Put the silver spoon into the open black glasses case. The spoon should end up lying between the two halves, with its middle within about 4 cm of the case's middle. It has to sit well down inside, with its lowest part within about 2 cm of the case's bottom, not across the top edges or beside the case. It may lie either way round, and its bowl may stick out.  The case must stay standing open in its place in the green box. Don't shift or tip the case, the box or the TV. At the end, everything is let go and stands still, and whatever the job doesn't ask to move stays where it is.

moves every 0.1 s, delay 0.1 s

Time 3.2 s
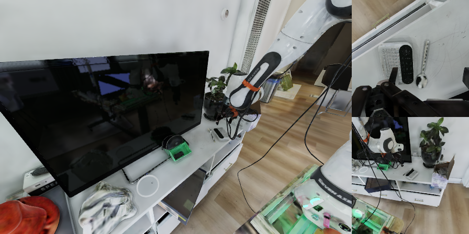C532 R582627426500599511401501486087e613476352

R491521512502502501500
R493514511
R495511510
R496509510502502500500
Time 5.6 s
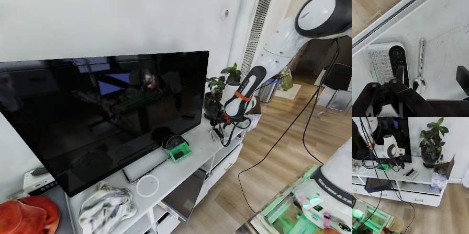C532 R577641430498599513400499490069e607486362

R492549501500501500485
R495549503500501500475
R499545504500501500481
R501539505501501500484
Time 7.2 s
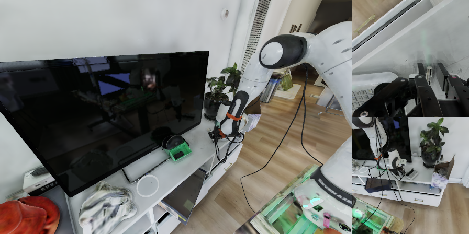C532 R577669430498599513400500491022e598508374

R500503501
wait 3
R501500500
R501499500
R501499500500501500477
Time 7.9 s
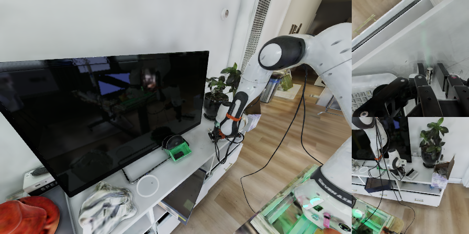C532 R577670430498599513400500491022e598509374

R501499500500501500477
R501499500500501500481
R500499500500501500491
R500499500500501500494
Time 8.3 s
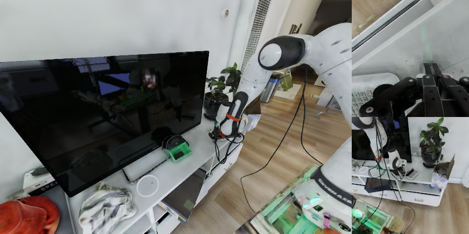C532 R577670430498599513400500491006e598509374

R500499500500501500494
R500499500500501500494
hold
hold
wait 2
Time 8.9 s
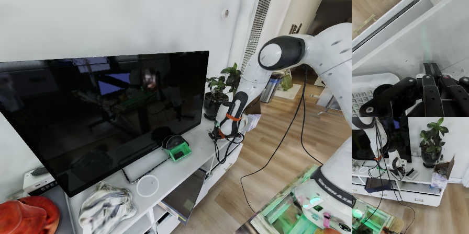C532 R577670430498599513400499492006e598509374

R500487499
R501476499
R500454499
R500435496498501500494
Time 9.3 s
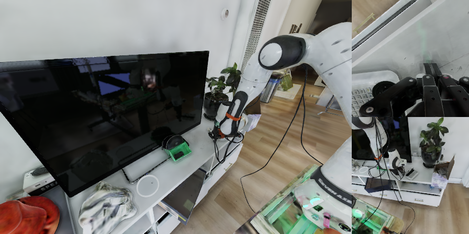C532 R577669431498599514400499492006e598508374

R490424487496504501494
R479418479493507502494
R468433472492508504494
R464450470492509504494
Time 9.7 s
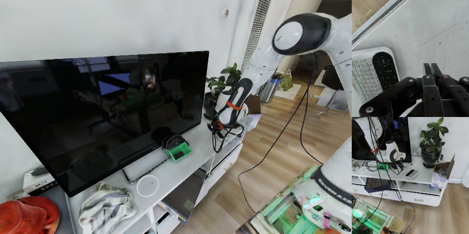C532 R573653434497599514400498496006e601496368

R464467470492509504494
R475481476493508502494
R474487478493508502494
R469488480493509503494
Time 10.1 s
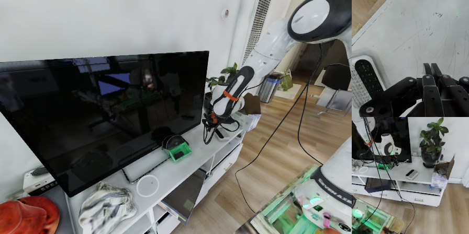C532 R559641427493599509400492506006e602488361

R462486481493509503494
R467487485494507502494
R465486486494508502494
R464486486494509503494
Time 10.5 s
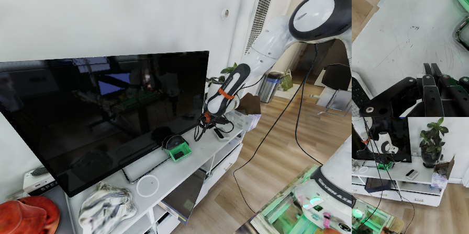C532 R548639422490599505402489515006e600488360

R459486485494510504494
R467488487495508503494
R466488487494508503494
R464488486494509503494
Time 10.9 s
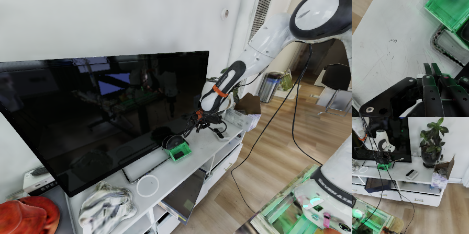C532 R537636418486599502404486525006e597488358

R459486486493510504494
R465489488494508503494
R464489488494508503494
R463489488494509504494
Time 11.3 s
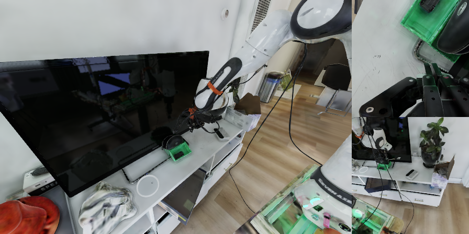C532 R525633414482598499408483534006e595488357

R458487487493510504494
R465489489494508503494
R464488489494509504494
R462487489494510505494
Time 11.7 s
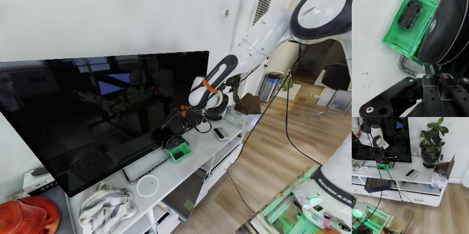C532 R514629411477597498412480543006e592488355

R459485488494511505494
R466487490495509504494
R464486489495509504494
R463485489494510505494
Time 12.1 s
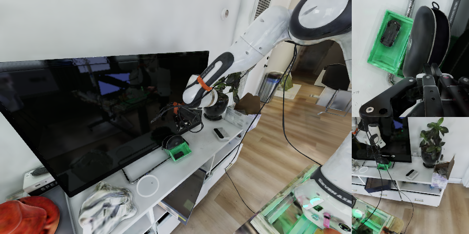C532 R503625407472596497418477553006e590489354

R458482488494511506494
R466485491495509505494
R467485492496509504494
R470486493496508504494
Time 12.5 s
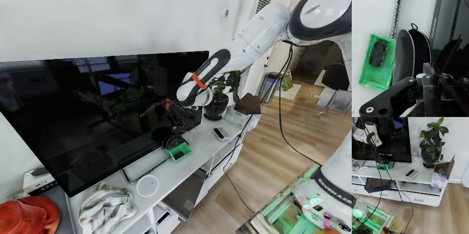C532 R492621404466594496425476562006e588489352

R472487494496508504494
R475488495497507504494
R478490497497506504494
R485493499498504503494
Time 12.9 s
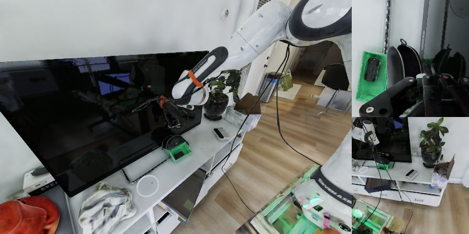C532 R485617401463593496431475568006e586489351

R487494500498504503494
R488495501499504502494
R487495500499503503494
R487494500499503503494
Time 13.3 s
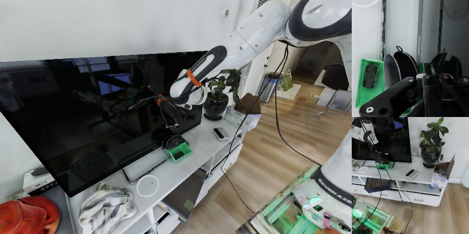C532 R482616400461592496434475571006e585489350

R487494500499503503494
R487494500499503502494
R490495500499503502494
R492496501
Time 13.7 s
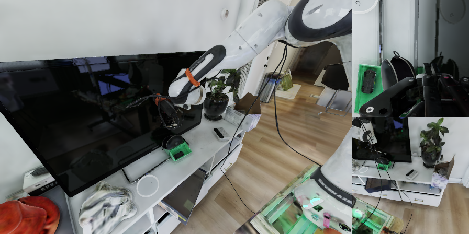C532 R479615400459591497436474573006e585490350

R495497502
R496498503
R497498504
R497498503
R497498503
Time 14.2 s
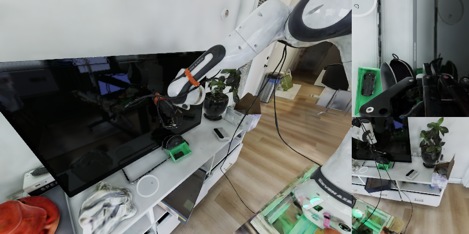C532 R478614399459591497437474573006e584490350

R498499502
hold
hold
hold
hold
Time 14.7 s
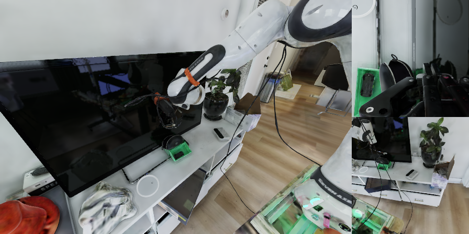C532 R478614400459591497438474574006e584490350

hold
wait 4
R499507498
R499514493501501500494
R497521489
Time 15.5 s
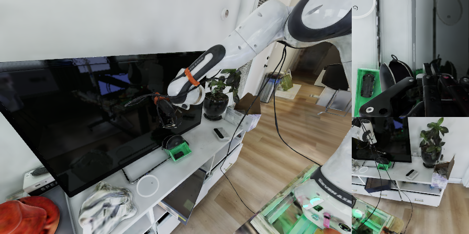C532 R477614399458591497438474574006e584490350

R496527485501502500494
R496529483
R495527481
R496524481
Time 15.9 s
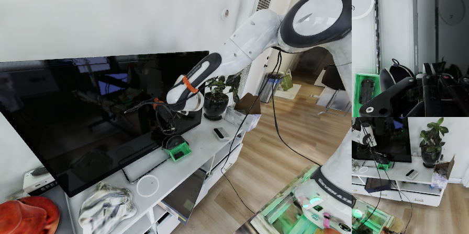C532 R476621397457590498439473574006e582494351

R497523481
R501522482
R505523483
R508524484
